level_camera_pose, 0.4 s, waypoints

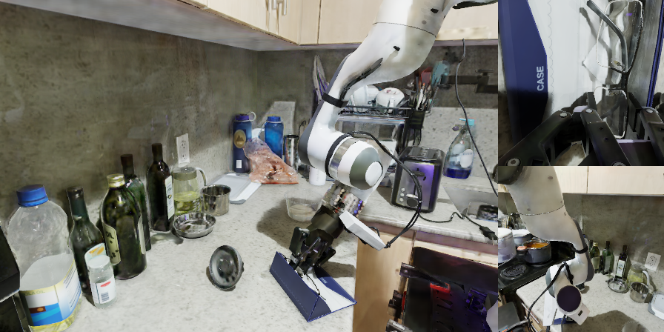R 115 443 566, -55 79 -26, -71 -61 -34, 32. Camera 474, 0 31 95, 100 -1 0
R529611391445579474429439466032

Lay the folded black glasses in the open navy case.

R529611391444579474429438466047
